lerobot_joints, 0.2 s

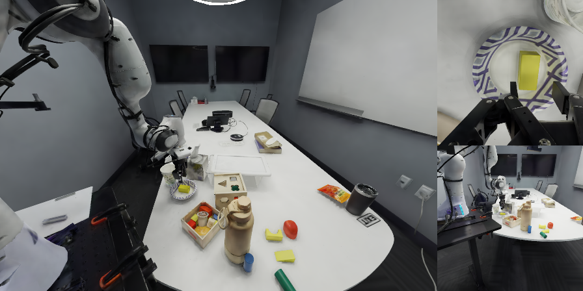R joints 16 36 0 -131 -3 167 72, 485 152 98, 0 0 -100, 80 60 0, 47. Camera 221 -412 597, 62 64 -45, 72 -70 -1
{"j1.pos": 16.4, "j2.pos": 35.7, "j3.pos": 0.5, "j4.pos": -130.6, "j5.pos": -3.4, "j6.pos": 166.7, "j7.pos": 72.0, "grip.pos": 54}

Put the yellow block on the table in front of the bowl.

{"j1.pos": 16.0, "j2.pos": 35.7, "j3.pos": 0.8, "j4.pos": -130.5, "j5.pos": -3.0, "j6.pos": 166.6, "j7.pos": 72.7, "grip.pos": 53}
